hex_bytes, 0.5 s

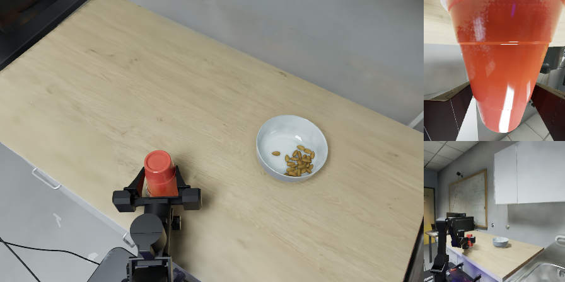R -118 668 297, -3 10 99, -100 2 -3, 71. Camera 756, 0 87 49, 100 0 0

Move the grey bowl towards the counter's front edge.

800802801800800800000
